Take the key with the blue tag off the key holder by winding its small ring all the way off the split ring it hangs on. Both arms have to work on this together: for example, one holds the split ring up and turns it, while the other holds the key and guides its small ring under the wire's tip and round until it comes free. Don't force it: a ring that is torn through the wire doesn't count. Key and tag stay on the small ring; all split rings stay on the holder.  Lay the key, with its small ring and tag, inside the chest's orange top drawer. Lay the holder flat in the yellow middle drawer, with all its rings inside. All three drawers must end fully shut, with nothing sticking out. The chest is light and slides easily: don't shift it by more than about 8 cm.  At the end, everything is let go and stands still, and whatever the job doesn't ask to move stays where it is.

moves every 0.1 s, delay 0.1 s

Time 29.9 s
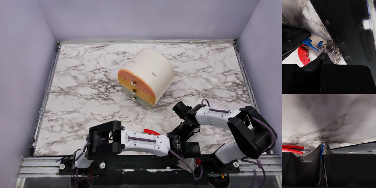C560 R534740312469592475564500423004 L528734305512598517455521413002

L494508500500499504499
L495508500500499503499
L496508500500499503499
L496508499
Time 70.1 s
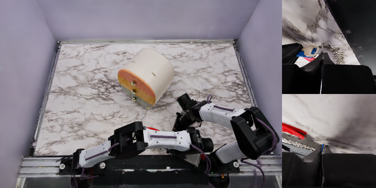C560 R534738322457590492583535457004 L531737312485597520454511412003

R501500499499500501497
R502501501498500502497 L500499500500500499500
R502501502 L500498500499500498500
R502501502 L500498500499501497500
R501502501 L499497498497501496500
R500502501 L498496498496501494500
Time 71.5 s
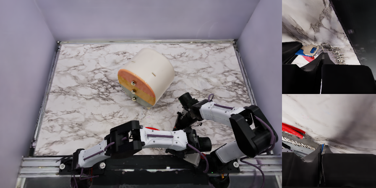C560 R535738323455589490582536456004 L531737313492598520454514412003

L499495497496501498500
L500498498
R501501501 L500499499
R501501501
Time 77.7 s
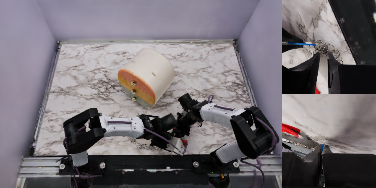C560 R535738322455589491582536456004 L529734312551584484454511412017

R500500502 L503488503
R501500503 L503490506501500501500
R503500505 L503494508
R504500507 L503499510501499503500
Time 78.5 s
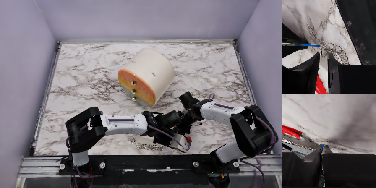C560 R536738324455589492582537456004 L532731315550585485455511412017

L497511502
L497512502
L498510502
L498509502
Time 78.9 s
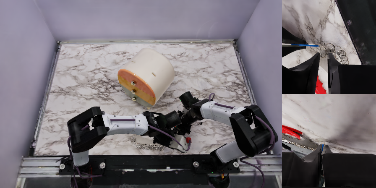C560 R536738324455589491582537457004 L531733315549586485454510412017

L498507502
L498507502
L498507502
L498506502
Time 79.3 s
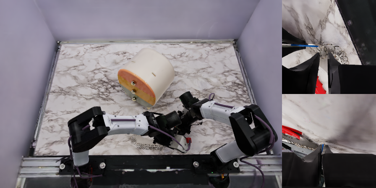C560 R536738324455589491582537456004 L531733315549586485454510412017

L497506501
L497505501
L498503501
hold
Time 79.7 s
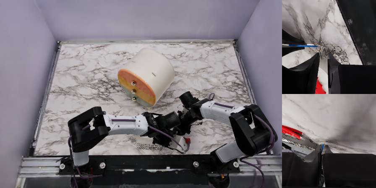C560 R536738324455589491582537456004 L531735315549586485454511412017

hold
hold
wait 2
L499500499499500500495
L499500498499500500495
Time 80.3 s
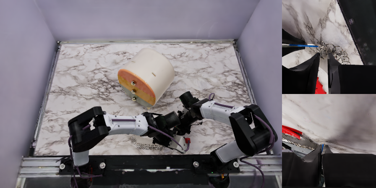C560 R536738324455589491582537456004 L531735315549586485454511412017

L499500498500500500493
L500499498500500500495
L501499498500500499495
L502498499500500499495
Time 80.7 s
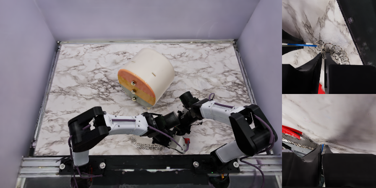C560 R536738324455589491582537456004 L530735315549586485454511412007

L501498499500500499495
L502497499
L502497499
L502497499
L501497499500500499506
L501498499
L501498500
L501498500
L501498500
L501498500
L501498500
L500498500
L501498499
L500498500
L500498500
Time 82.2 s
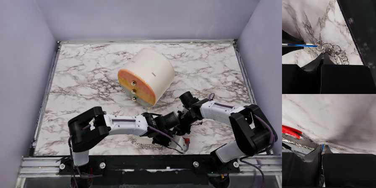C560 R536738324455589491582537456004 L531735315549586485454511412002

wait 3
L500499499501499502500
L500499499502499505500
L500499500504498509500
R499500500 L501499500506498513500
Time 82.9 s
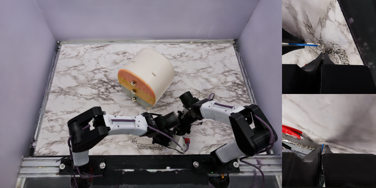C560 R536738324455589491582537456004 L530735315549586487454512412002

L501502500507497516500
R499499500 L497509500507497519500
R500499500 L493513500507496522500
L491512501507496522500
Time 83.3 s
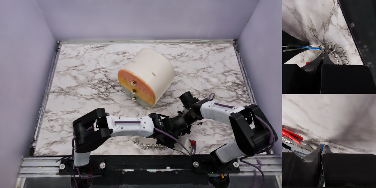C560 R536738324455589491582537456004 L533732315541591493453514413002

L491511502508496522500
L490510503509496522500
L490510503509496522500
L490510503509496522500
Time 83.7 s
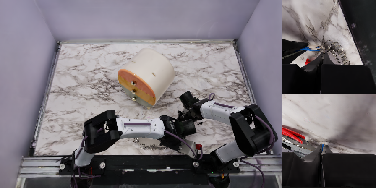C560 R536738324455589491582537456004 L534733314526597500453513413002

L490510502509496522500
L490509502509496522500
L490509502510496521500
L490509502510496521500
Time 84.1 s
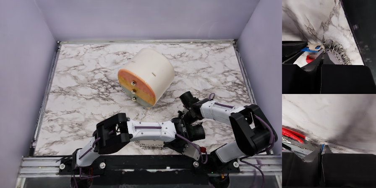C560 R536738324456589491582536456004 L534734315511599508453512412002

L490509502509497519500
L490509502507497517500
L489508502505498513500
L490507501504498510500
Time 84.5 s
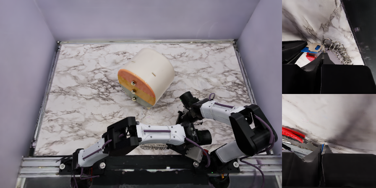C560 R537738324456589490582536456004 L534735315499599514454512412002

L491506500503499508500
L492506500502500507500
L493507500502500507500
L493507500502500506500
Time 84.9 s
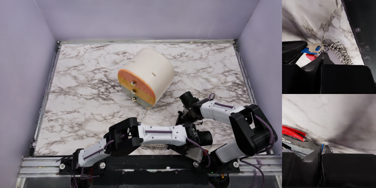C560 R536738324456589490582536456004 L534735315496599516454512412002

L494505500501500505500
L495503500500500503500
L496501500
L498501500
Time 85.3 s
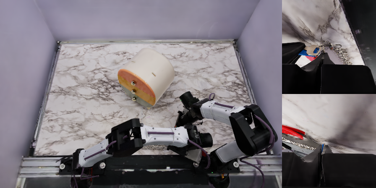C560 R536738324456589490582536455004 L533737315492598518454512412002

L498501500
L498501500
L498501500
L498501500
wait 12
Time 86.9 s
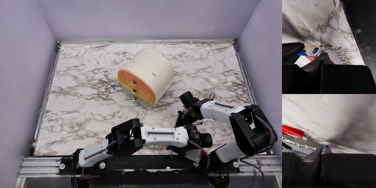C560 R536737324455589490582536456004 L532737315491598518454512412002

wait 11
L501498499499500498508
L501498499498500496500
L501497499497500495500
L502496498496501494500
L502497498496501495500
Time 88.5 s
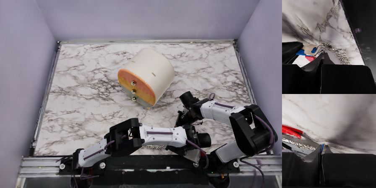C560 R536737324455589490582536456004 L532737315493598518454513412002

L503497498497501496500
L504496498498501497500
L503496498
L503496499
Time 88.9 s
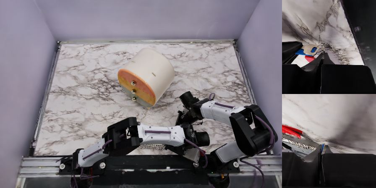C560 R536737324455589490582536456004 L532737315495599516454512412002

L503496499
L503497499
L503497499
L503497500
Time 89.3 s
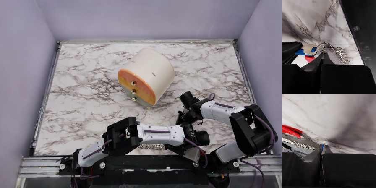C560 R536737324456589490582536456004 L532737315496599515454511412002

L502497501
L502497502
L502498502
L502498502
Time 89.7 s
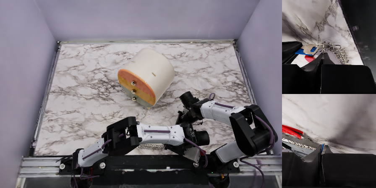C560 R536737324456589490582536456004 L532737315496599514454511412002

L502498502
L502498502
L502499502
L502498502
L502498502
L502499502
L502499502
L502498502
L501499501
L501499501
L501499501
L501499501
R501501501 L500498501499500498500
R502502502 L500498501498500496500
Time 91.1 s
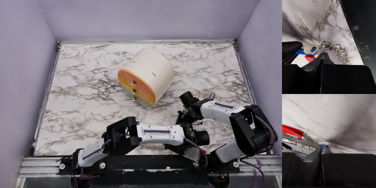C560 R536737324455589491582537456004 L532736315496599514454511412002

R502502503 L500497500496501492500
R503502502 L499499499494502489500
R503502502 L499501499492502486500
R504502502 L501502499491502485500
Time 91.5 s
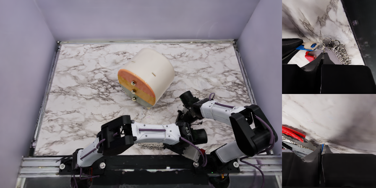C560 R536737325455589492582538456004 L532734315504599513454513412002

R505503501 L502504498490502485500
R505504499497500498497 L502505496489503486500
R505505498497500498497 L502506494489503486500
R506505498497500498497 L502506493488504486500
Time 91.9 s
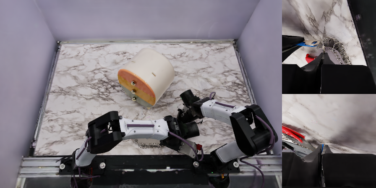C560 R536736327454588493581539457004 L531732316520598506455515412002

R506505497497500497497 L502505493488504485500
R506506497497500497497 L502504492488504485500
R505506497497500497497 L502504492488504485500
R505506497497500497497 L502504491488504485500
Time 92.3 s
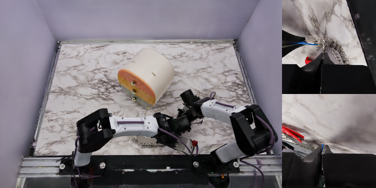C560 R536736327454588493581539457004 L531731317532595500456515412002

R505505497497500497497 L502504491488504485500
R505504497498500497497 L502504491488505485500
R505503497 L501503491488505485500
R504503498 L501503491488505485500
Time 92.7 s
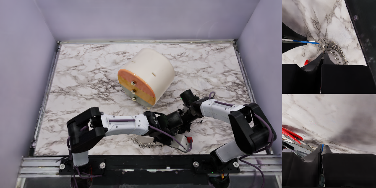C560 R536737327454588492581538456004 L531731317547588491456515411002

R504503498 L501502491488505485500
R503502498 L500502490488505485500
R503502498 L500502490487505484500
R503502498 L500502490487505484500
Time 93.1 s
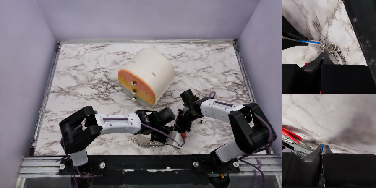C560 R536737327454588491581538456004 L530730317559579485457515411002

R502502498 L500502489488505486500
R502502498 L500502489489505489500
R502502498 L500502489491505492500
R502502498 L500502489493504495500
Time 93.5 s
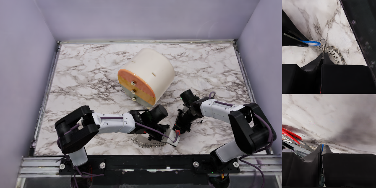C560 R536737327454588491581538456004 L530730318568570479457515411002

R501501498 L499502490494503497500
R501501498 L499503490495503498500
R501501498 L498503490495503499500
L498503491495503499500
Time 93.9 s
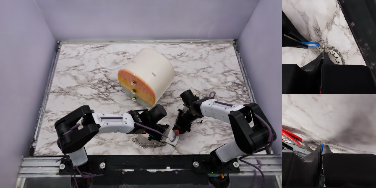C560 R536737326455589491582537456004 L530730317570567477457515411002

L498503493495502500500
L497503493496502501500
L497503494497501501500
L497503494497501502500
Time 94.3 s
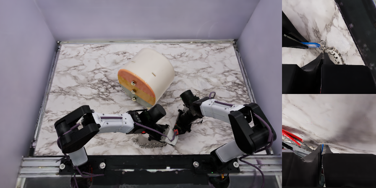C560 R536737326455589490582536455004 L531730317571566475456514411002

L497503495497501502500
L497503495498501502500
L497503496498501502500
R500501502 L497503497
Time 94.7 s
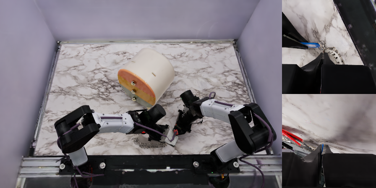C560 R537737325455589490582536455004 L531729316571565474455514412002

R500501502 L497503498
R500501503 L497503498
R500501503 L498503498
R500501504 L498504498
R500501504 L498505498
R500501505 L497506498
R499501506 L497507498
R498501506 L497508498
R498501506 L497509498
R498501507 L497509499
R498501507 L497509499
R498501507 L497509499
R498501507 L497509498
R499501507 L497509498
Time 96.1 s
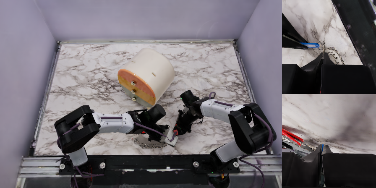C560 R537737325455589489582536455004 L531730316571565473455513412002

R498501507 L497508499
R498501507 L497507500
R498501507 L498505500
R498501507 L498504500
